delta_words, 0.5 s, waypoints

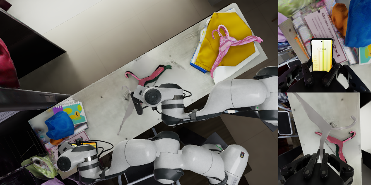R 58 1350 23, 0 100 0, -35 0 94, 17. L -335 1447 -275, 1 100 0, -6 0 100, 81. Camera 1472, 0 100 4, 100 0 0

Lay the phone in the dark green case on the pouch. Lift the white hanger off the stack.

R close 17 L right 2 up 1 near 1 tipaway 0 close 40
